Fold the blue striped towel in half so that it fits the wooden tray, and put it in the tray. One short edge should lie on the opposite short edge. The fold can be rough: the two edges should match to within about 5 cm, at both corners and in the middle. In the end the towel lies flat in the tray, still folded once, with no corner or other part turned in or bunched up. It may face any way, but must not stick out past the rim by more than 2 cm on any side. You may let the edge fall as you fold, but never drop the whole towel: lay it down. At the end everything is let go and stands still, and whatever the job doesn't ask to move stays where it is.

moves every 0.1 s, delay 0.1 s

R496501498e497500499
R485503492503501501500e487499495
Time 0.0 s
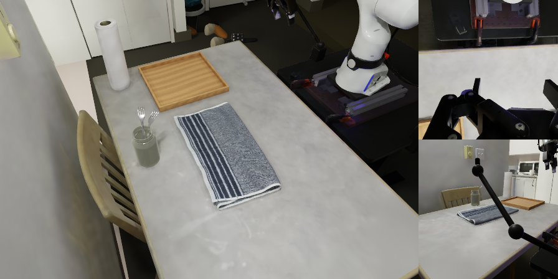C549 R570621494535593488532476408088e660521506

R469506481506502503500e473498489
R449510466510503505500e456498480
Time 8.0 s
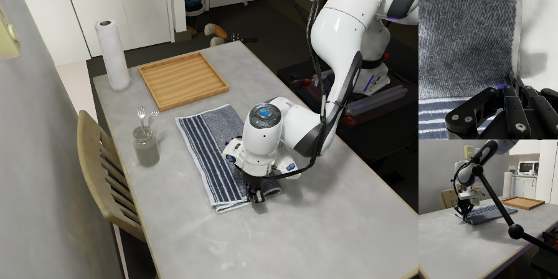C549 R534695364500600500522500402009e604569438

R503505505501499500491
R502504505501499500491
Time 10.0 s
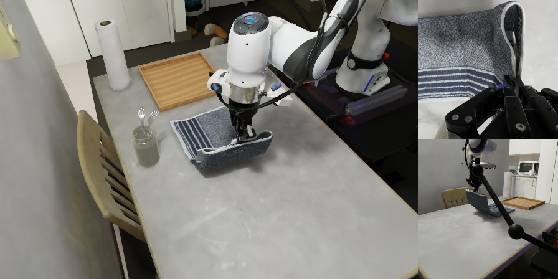C549 R524652388501600500530499405009e611543457

R487458553500494502491
R488465549501494502491
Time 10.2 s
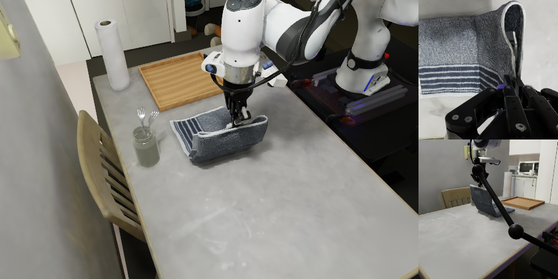C549 R521645396501600499532499405009e613539461

R493474534501495502491
R492480534501495502491
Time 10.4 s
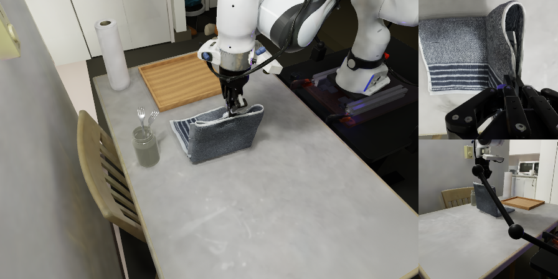C549 R518641404501600499534499406009e613537465

R490485537501495502491
R487488544501495502491
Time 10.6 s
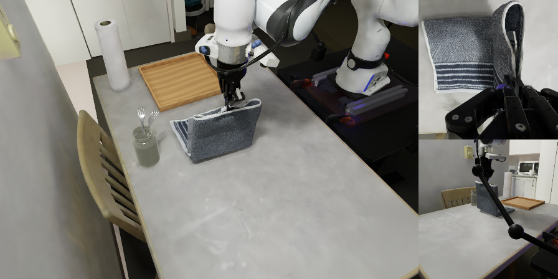C549 R518641407501600500535499406009e614536466

R489488536500496502491
R488493536500496502491
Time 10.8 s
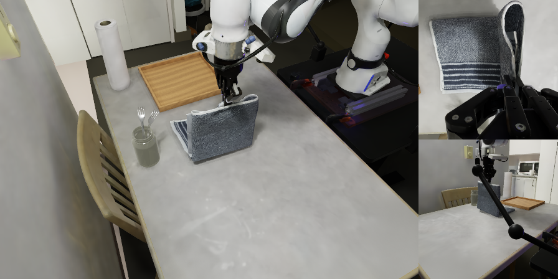C549 R516641413502600500537500407009e613536468

R488499535499495503491
R486505537499495503491
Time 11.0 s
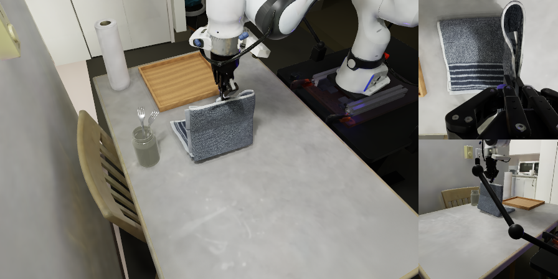C549 R514642418503600501538500407009e613536469

R489502528499496503491
R488508525499497503491
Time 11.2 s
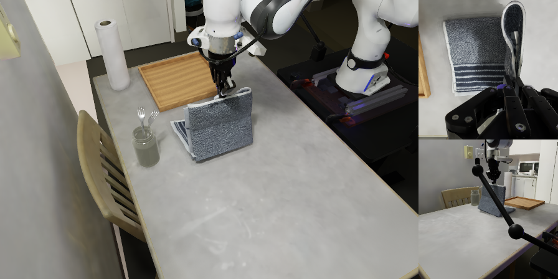C549 R513645424503600501539500408009e612536470

R487514522498497504491
R485522524498496504491
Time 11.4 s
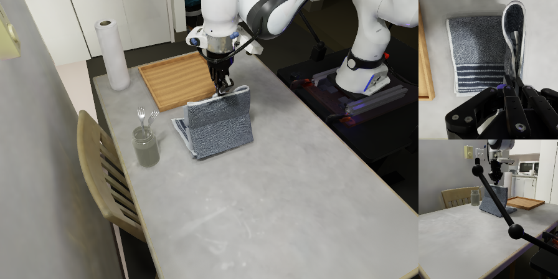C549 R512647428503600501540500408009e611536471

R487517518498497503491
R486521517498497503491
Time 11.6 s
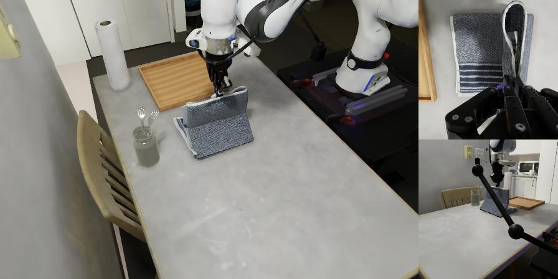C549 R511652433502600502542501409009e610536472

R485523516498497503491
R484528518498497503491
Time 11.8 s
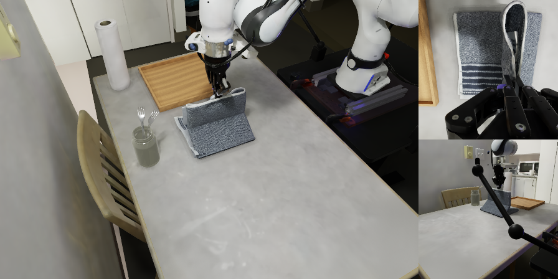C549 R510655435502600502542500409009e609537472

R486521513498498503491
R485523515498498503491
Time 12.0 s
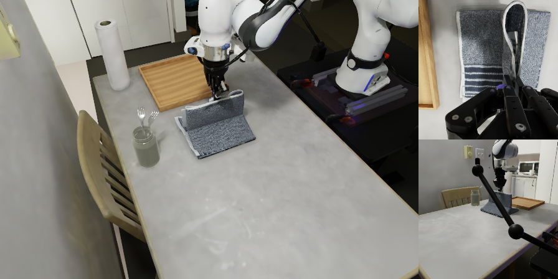C549 R509662439503600502543500410009e606539472

R484524515498498503491
R482528518498498503491
